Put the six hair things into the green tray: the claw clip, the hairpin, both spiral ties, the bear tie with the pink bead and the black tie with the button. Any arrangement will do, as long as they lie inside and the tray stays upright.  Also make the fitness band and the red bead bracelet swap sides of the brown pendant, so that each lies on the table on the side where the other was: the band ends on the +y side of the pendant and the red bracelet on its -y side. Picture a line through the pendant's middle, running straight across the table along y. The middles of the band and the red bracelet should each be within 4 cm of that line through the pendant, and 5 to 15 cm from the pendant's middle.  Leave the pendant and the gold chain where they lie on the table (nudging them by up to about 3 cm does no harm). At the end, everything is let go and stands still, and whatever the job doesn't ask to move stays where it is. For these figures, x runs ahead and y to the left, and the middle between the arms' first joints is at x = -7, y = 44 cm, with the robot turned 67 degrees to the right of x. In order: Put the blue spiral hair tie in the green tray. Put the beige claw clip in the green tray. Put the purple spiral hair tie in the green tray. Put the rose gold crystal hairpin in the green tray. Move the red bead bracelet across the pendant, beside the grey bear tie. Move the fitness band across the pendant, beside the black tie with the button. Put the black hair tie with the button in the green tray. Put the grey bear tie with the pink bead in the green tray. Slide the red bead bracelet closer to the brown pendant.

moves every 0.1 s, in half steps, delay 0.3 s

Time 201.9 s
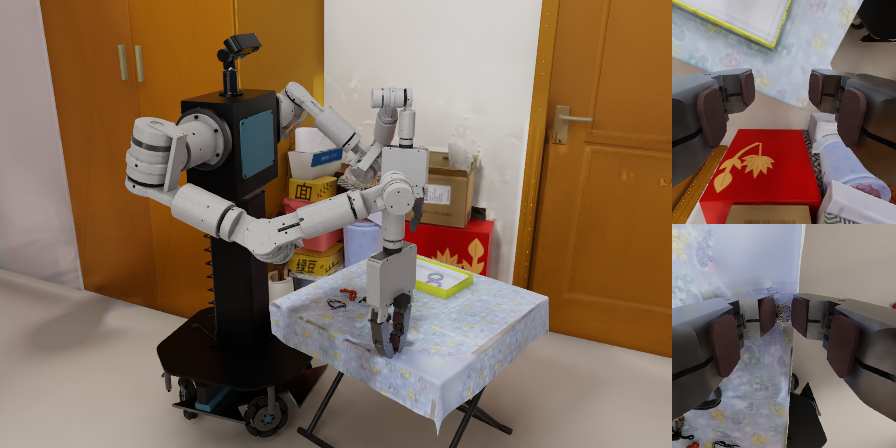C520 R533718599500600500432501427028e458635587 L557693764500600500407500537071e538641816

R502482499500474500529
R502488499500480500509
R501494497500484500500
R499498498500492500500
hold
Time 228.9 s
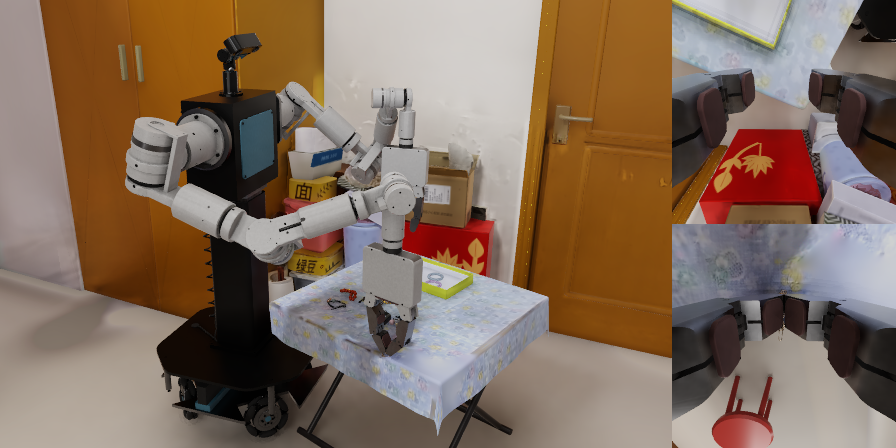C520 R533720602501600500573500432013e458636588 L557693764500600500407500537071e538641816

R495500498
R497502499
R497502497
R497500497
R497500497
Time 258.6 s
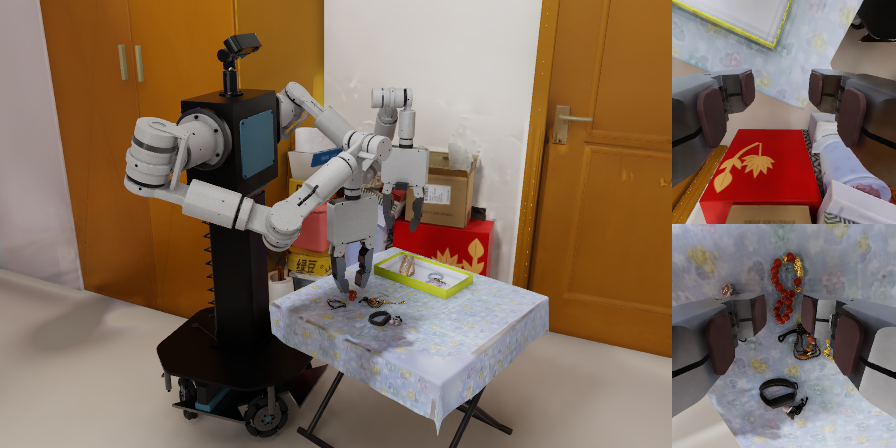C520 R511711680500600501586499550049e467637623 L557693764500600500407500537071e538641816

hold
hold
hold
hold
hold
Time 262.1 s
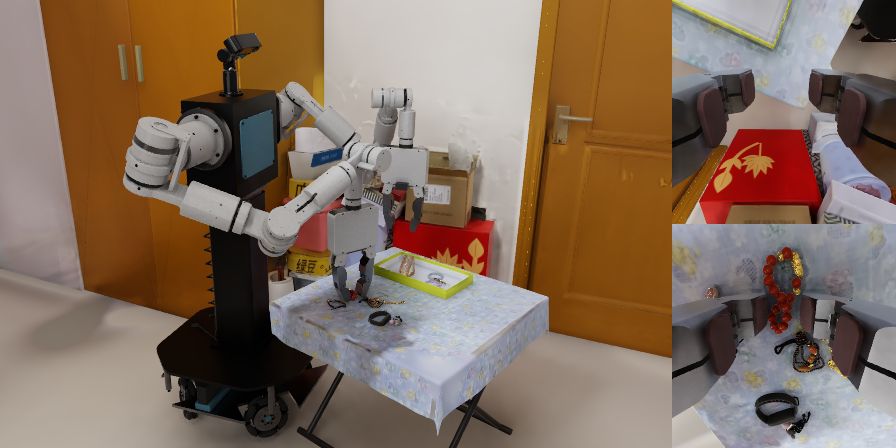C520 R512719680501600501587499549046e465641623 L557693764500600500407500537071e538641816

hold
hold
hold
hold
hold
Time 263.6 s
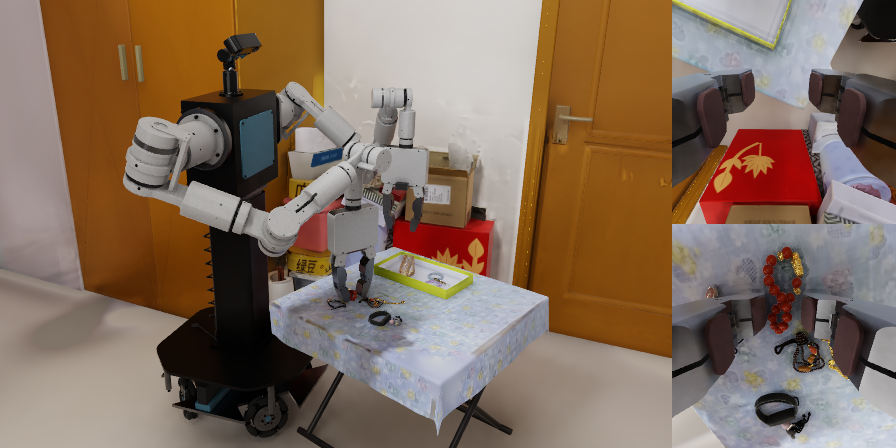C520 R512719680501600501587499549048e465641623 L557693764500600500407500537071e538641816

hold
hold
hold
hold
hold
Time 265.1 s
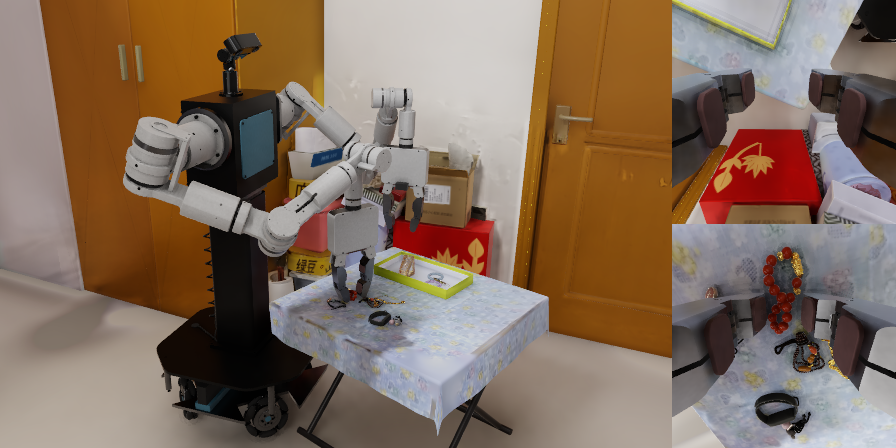C520 R512719680501600501587499549049e465641623 L557693764500600500407500537071e538641816

hold
R499504498500500500496
R499506498500500500493
R500506500501500502492
R501506502500500500491
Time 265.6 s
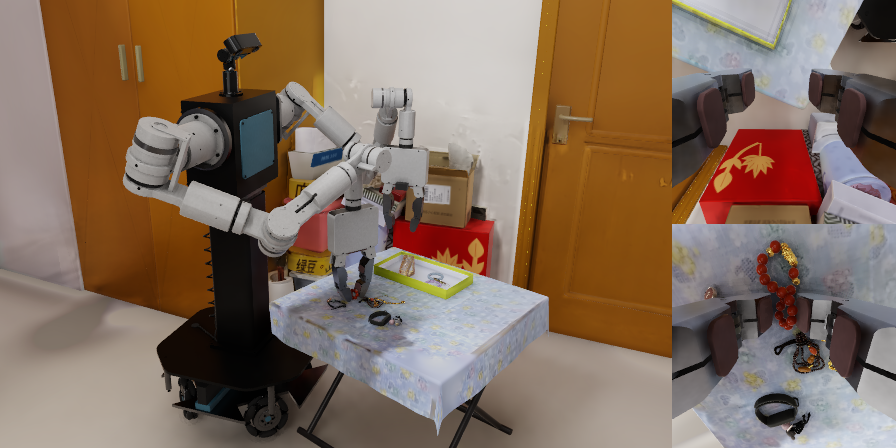C520 R512719680501600501587499549032e465641623 L557693764500600500407500537071e538641816

R500504500500502500505
hold
R500498500
R501494502
R502484499
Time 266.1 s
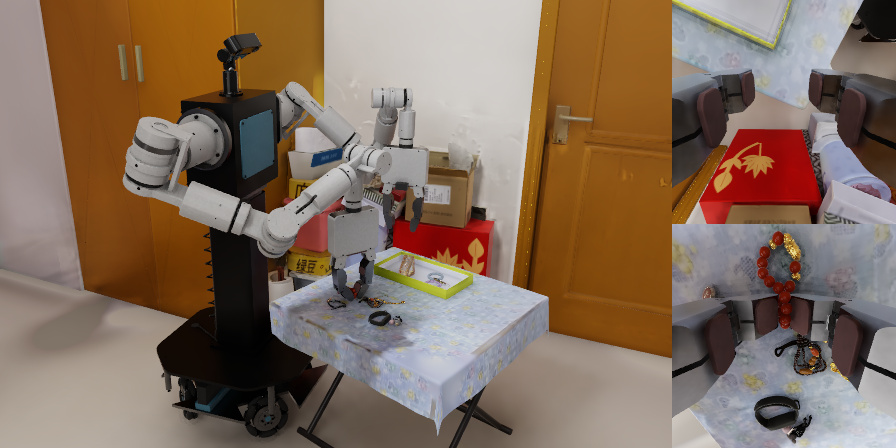C520 R512720680500600501587499549015e464641623 L557693764500600500407500537071e538641816

R500472500
R501456502502500493500
R503444501503500486500
R503466501503498490500
R500490500
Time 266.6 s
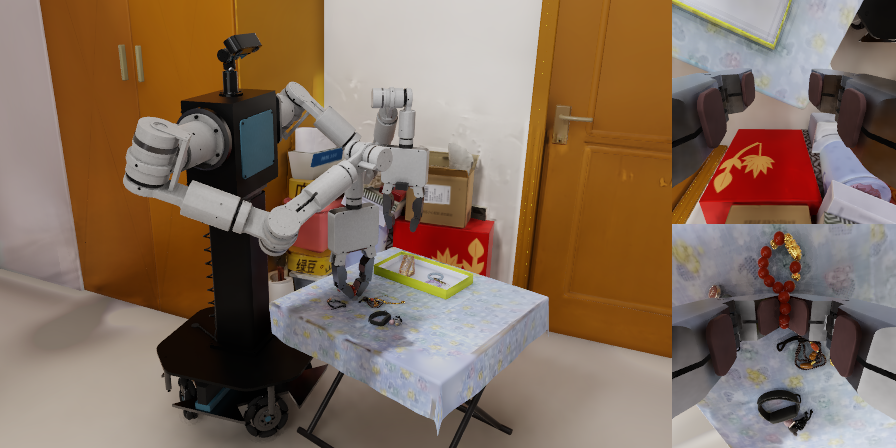C520 R511717680501600501587499548014e465640623 L557693764500600500407500537071e538641816

R499500498
hold
hold
R505486496501508502500
R510474492502514499500
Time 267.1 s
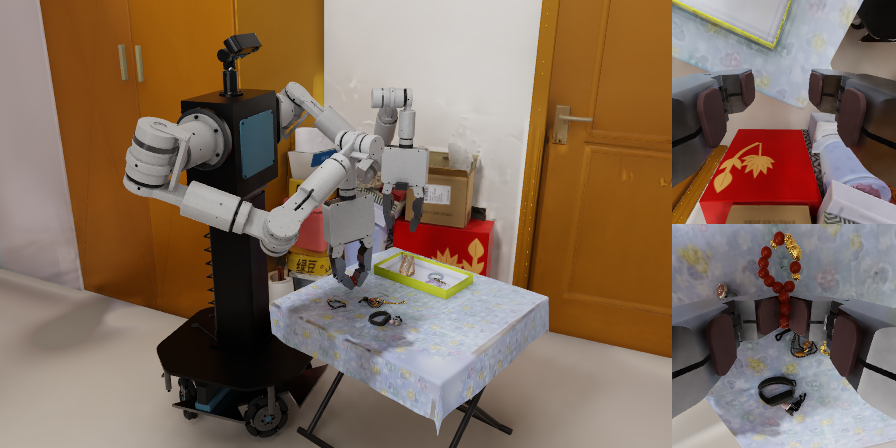C520 R512711680506600502587494549014e465640620 L557693764500600500407500537071e538641816

R520478484503522497500
R529486479503530497500
R533490475503534497500
R533494475504534499500
R533496475504534499500
R533498473503536497500
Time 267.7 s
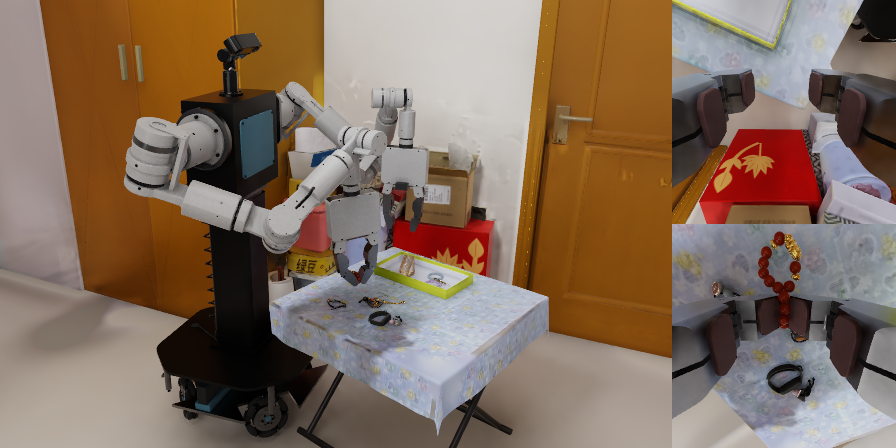C520 R516706677508600503595492531014e466638619 L557693764500600500407500537071e538641816

R533500473503536497500
R533500475503534497500
R533500475506534498500
R533500475506536498500
R533500473505536496500
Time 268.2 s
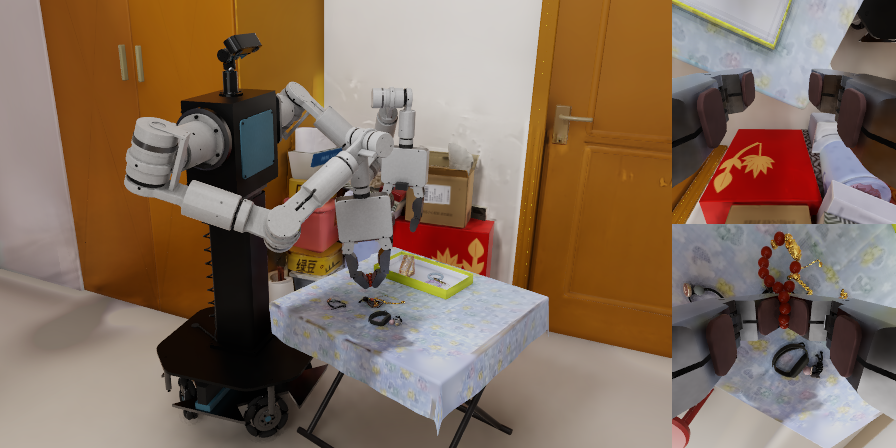C520 R525706670511599503599489497014e466638617 L557693764500600500407500537071e538641816

R533500475505534496500
R533504475506534498500
R533504475506534498500
R533508473508536497500
R533514475508536497500
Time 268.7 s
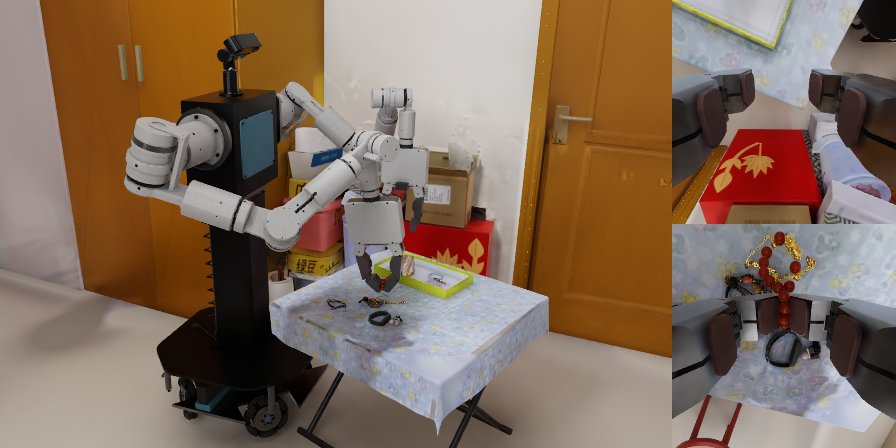C520 R535706663515599503592487463014e466638614 L557693764500600500407500537071e538641816

R530522476506532498500
R527526480506528498500
R518534485504520499500e493506481
R510540488502514499500e492506479
R505532492502508499500
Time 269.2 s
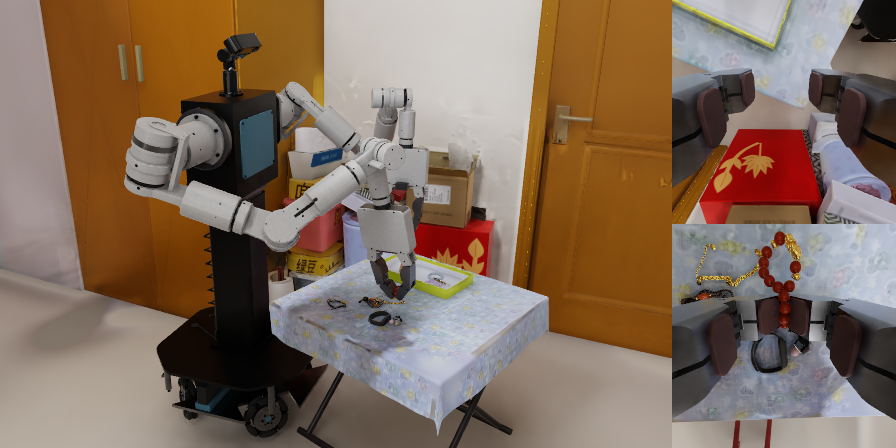C520 R545709656519598503575487435014e465639613 L557693764500600500407500537071e538641816

R501522496
R499510498501500502521
R498502501501500502521
R501500502500500500524
R500500500500500500519
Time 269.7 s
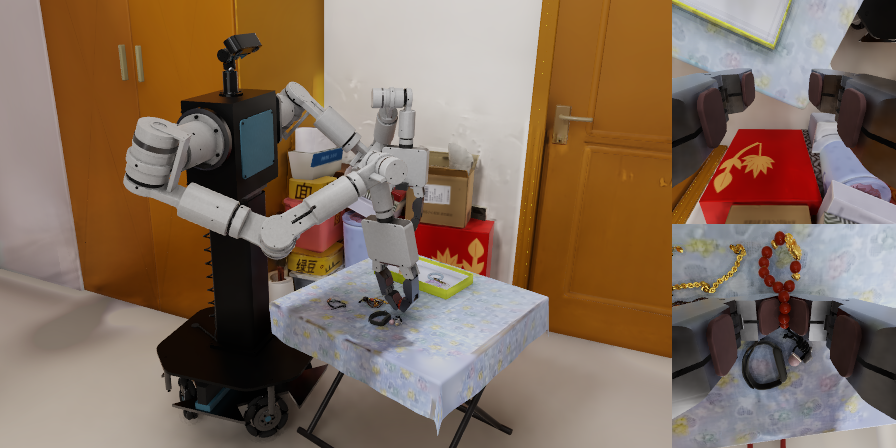C520 R547716654520598504568489428022e463641610 L557693764500600500407500537071e538641816

hold
hold
hold
hold
hold
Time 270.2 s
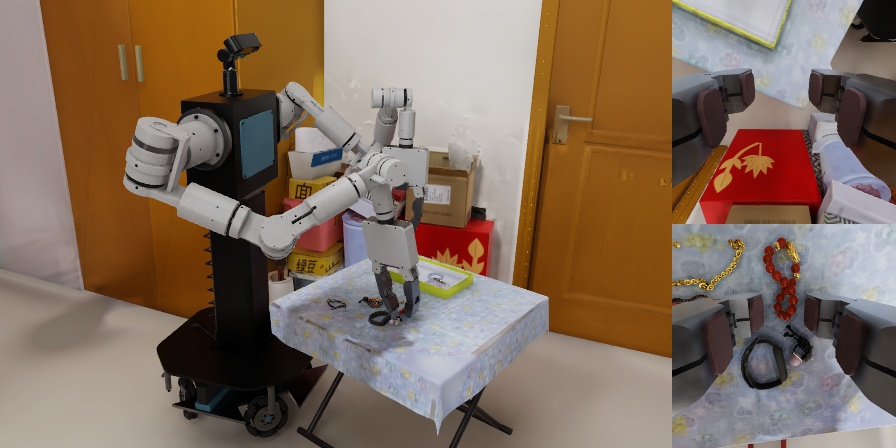C520 R546717654519598504568489428053e463642610 L557693764500600500407500537071e538641816

hold
hold
hold
hold
hold
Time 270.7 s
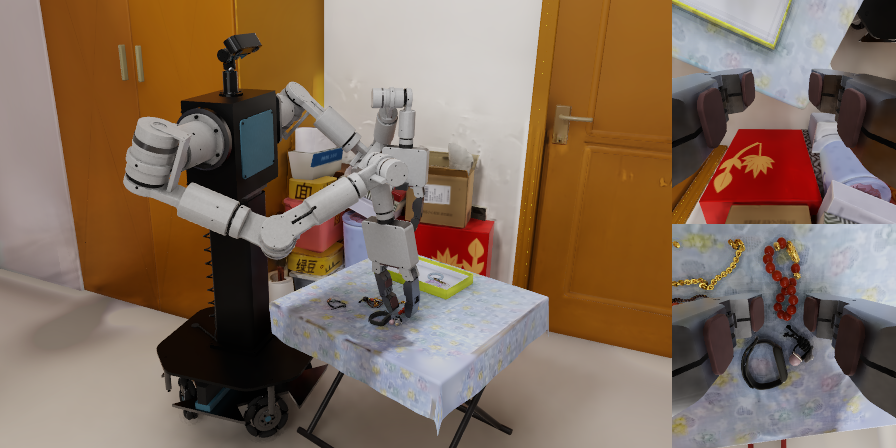C520 R546717653519598504568489428053e463642610 L557693764500600500407500537071e538641816

hold
hold
hold
hold
hold
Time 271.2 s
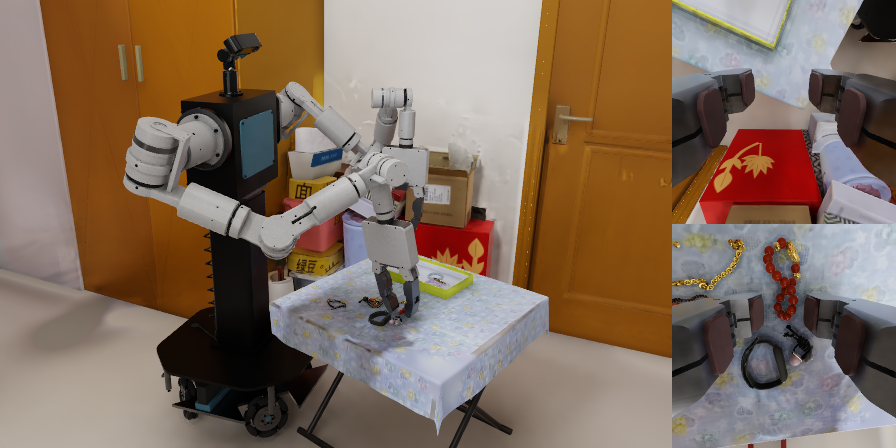C520 R546717654519598504568489428054e463642610 L557693764500600500407500537071e538641816

hold
hold
hold
hold
hold
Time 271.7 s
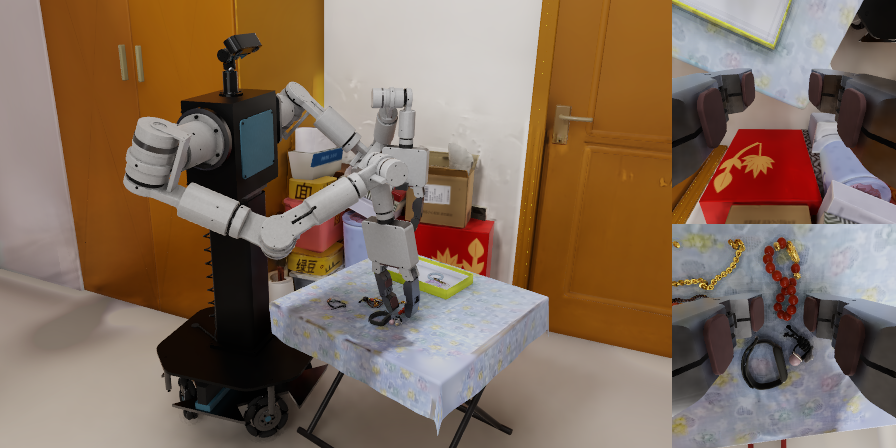C520 R546717654519598504568489428054e463642610 L557693764500600500407500537071e538641816

hold
hold
hold
hold
hold
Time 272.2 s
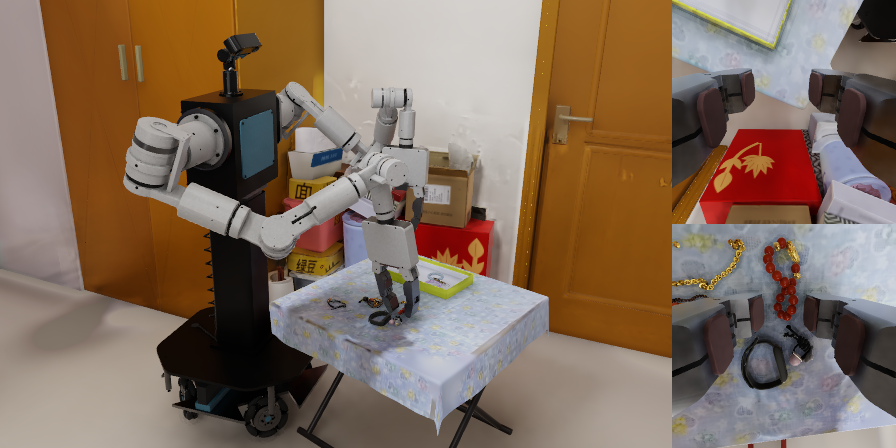C520 R546717654519598504568489428054e463642610 L557693764500600500407500537071e538641816

hold
hold
hold
hold
hold
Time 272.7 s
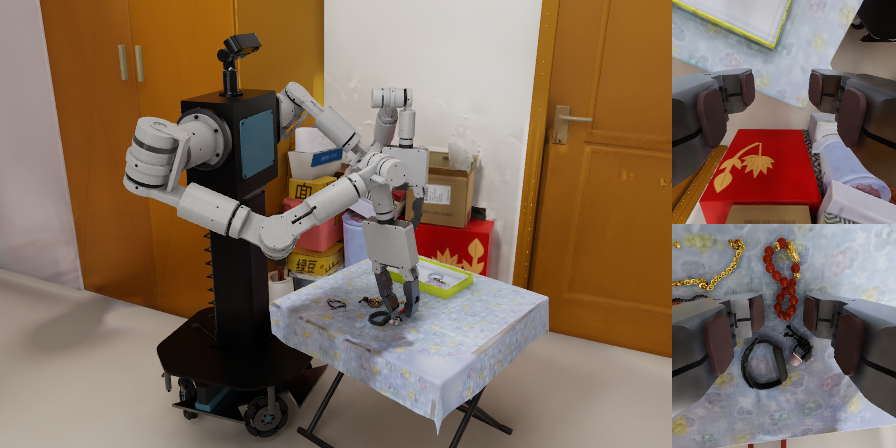C520 R546717654519598504568489428054e463642610 L557693764500600500407500537071e538641816

hold
hold
hold
hold
hold
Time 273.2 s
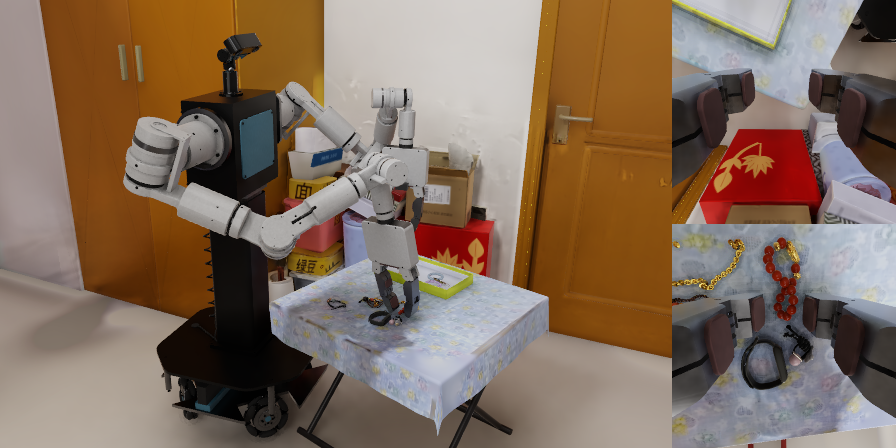C520 R546717654519598504568489428054e463642610 L557693764500600500407500537071e538641816

hold
hold
hold
hold
hold
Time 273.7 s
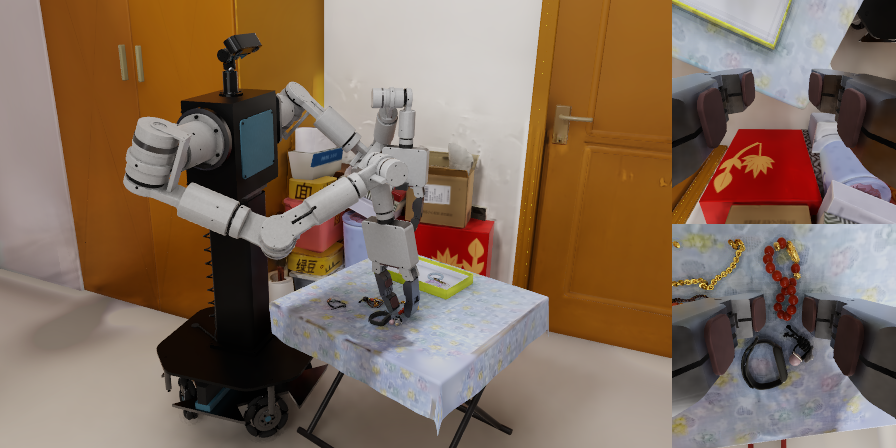C520 R546717654519598504568489428053e463642610 L557693764500600500407500537071e538641816

hold
hold
hold
hold
hold
